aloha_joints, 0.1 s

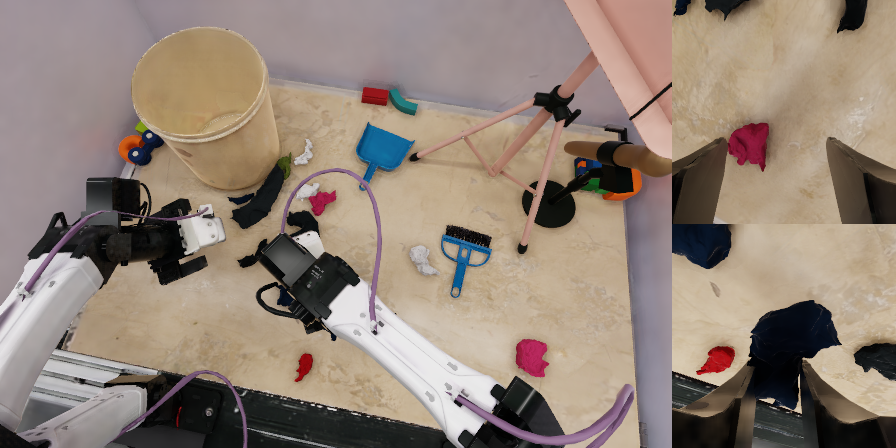R joints 58 120 99 -62 3 26, 201 42 71, 9 8 -99, 52 -85 -2, 29. L joints 12 79 49 -42 21 72, 281 331 77, 37 -30 -88, -85 -49 -19, 72. Camera 147 10 755, 32 6 -94, 19 -98 0
[0.215, 1.372, 0.860, -0.735, 0.367, 1.256, 0.80, 1.016, 2.095, 1.729, -1.086, 0.049, 0.457, 0.32]

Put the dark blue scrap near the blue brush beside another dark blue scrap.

[0.255, 1.477, 0.954, -0.918, 0.236, 1.404, 0.81, 1.032, 2.142, 1.705, -0.996, 0.093, 0.502, 0.27]
